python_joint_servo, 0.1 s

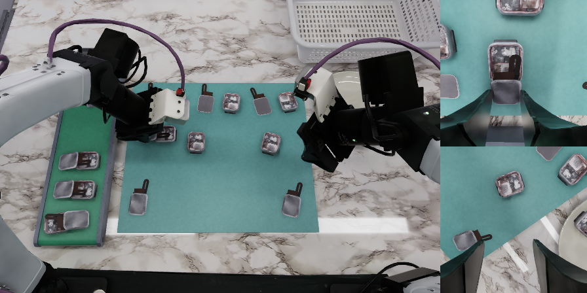R joints 16 76 51 -33 -24 -34, 277 -170 112, 34 53 -78, 84 -55 -1, 59. L joints -18 106 68 -40 28 69, 329 154 35, 3 -48 -87, -100 -2 -3, 34. Camera 7 3 704, 40 0 -92, 2 -100 1
right.servo_j([0.272, 1.334, 0.896, -0.579, -0.425, -0.587])
right.gripper.move(0.059)
left.servo_j([-0.316, 1.846, 1.179, -0.696, 0.483, 1.202])
left.gripper.move(0.034)

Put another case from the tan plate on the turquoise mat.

right.gripper.move(0.060)
left.servo_j([-0.317, 1.859, 1.184, -0.697, 0.487, 1.201])
left.gripper.move(0.023)
